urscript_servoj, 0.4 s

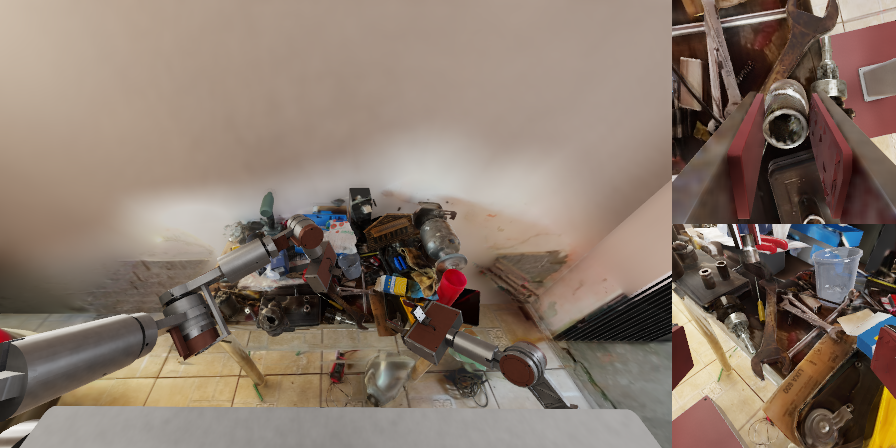R joints 92 -61 -108 -107 57 41 -34, 394 -187 197, 63 63 -46, 71 -70 1, 84. L joints -130 -100 147 -64 -43 81 48, 515 13 155, -9 -34 -94, -98 22 1, 20. Torso joints 364. Base. Camera 61 0 881, 73 1 -68, 1 -100 -1
servoj([1.5971, -1.0721, -1.8871, -1.8597, 0.9999, 0.7126, -0.5927]) # right
rq_move(0) # right
servoj([-2.2609, -1.7463, 2.5671, -1.1237, -0.7571, 1.4203, 0.8295]) # left
rq_move(194) # left
set_torso([0.364])
set_base([0.000, 0.000, 0.0000])

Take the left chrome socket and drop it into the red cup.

servoj([-2.3143, -1.7710, 2.5776, -1.0506, -0.8459, 1.3522, 0.8853]) # left
rq_move(245) # left
set_base([0.000, 0.000, -0.0004])
